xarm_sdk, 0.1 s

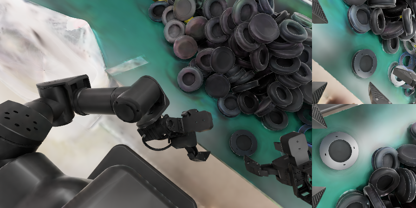R 412 -211 55, 22 38 -90, 87 -49 0, 108. L 339 -42 71, 46 -45 -77, -71 -71 0, 108. Camera 149 25 793, 23 18 -96, 62 -78 0
right.set_servo_cartesian([412.2, -210.5, 55.4, -179.9, -26.2, 60.3])
right.set_gripper_position(850)
left.set_servo_cartesian([339.4, -42.1, 70.8, 180.0, -40.1, -44.9])
left.set_gripper_position(848)

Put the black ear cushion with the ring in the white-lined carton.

right.set_servo_cartesian([410.9, -270.8, 70.7, -180.2, -25.9, 60.1])
left.set_servo_cartesian([347.7, -59.3, 69.4, 179.9, -39.4, -44.8])
left.set_gripper_position(850)
